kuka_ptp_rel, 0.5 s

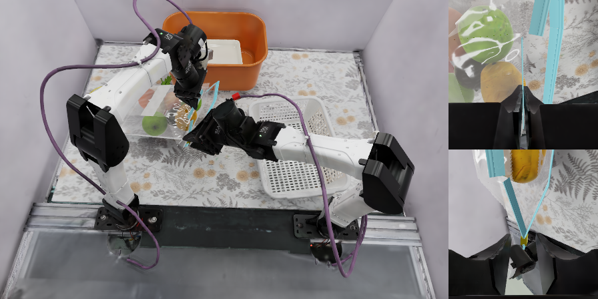R joints 61 89 61 -7 3 84, 194 113 180, 43 70 -57, -17 -56 -81, 31. L joints -29 103 102 -70 4 -12, 316 113 184, 23 -21 -95, -29 -95 14, 1. Camera -180 20 853, 46 0 -89, 4 -100 2

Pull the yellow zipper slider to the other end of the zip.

R: PTP_REL {A1 -0.54, A2 -0.85, A3 0.40, A4 -1.82, A5 -0.56, A6 -0.22}
R: GRIP(14.3)
L: GRIP(0.2)
